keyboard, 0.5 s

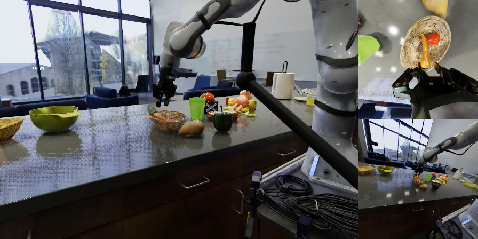R -76 172 975, -19 98 7, -60 -6 -80, 50. Camera 279, 0 24 97, 100 0 0

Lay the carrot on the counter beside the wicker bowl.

> a7 f41 w5
